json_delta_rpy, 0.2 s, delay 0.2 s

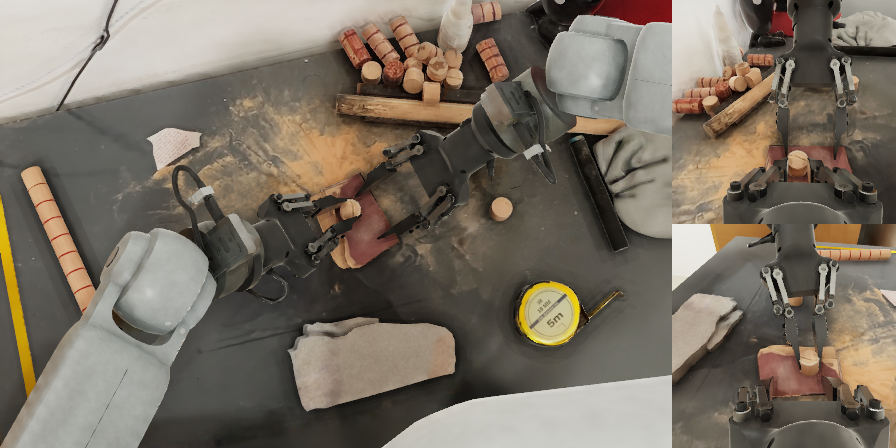R 372 -44 12, -26 73 -63, 94 35 1, 56. L 377 -16 20, 35 -69 -63, -91 -42 -5, 22. Camera 111 31 1076, 23 -3 -97, -12 -99 0

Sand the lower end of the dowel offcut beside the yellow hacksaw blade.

{"right": {"position": {"x": -0.4, "y": 0.0, "z": 0.0}}, "left": {"position": {"x": -17.2, "y": -7.1, "z": -0.4}, "rotation": {"roll": -1.2, "pitch": 2.3, "yaw": 0.1}, "grip": 0.10}}
